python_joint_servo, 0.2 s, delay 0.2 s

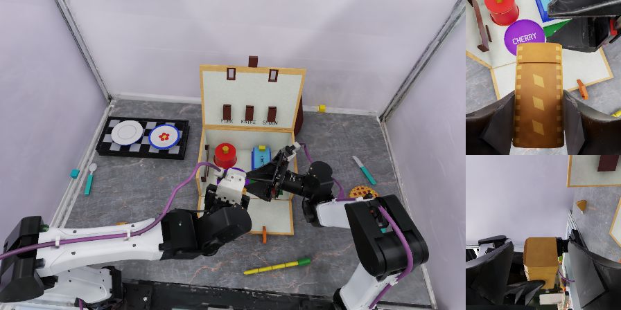R joints 18 103 37 63 -56 89, 302 -36 185, 27 96 -2, -2 -2 -100, 70. L joints -71 80 61 -27 -46 -37, 216 9 197, 83 -22 -52, -25 -97 1, 50. Camera -83 -12 884, 55 3 -83, 8 -100 2
right.servo_j([0.307, 1.796, 0.642, 1.108, -0.983, 1.546])
right.gripper.move(0.070)
left.servo_j([-1.237, 1.398, 1.061, -0.473, -0.795, -0.648])
left.gripper.move(0.050)

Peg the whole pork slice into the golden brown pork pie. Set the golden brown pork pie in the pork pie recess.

right.servo_j([0.298, 1.614, 0.740, 0.529, -0.805, 1.148])
left.servo_j([-1.215, 1.395, 1.037, -0.395, -0.743, -0.576])
left.gripper.move(0.007)
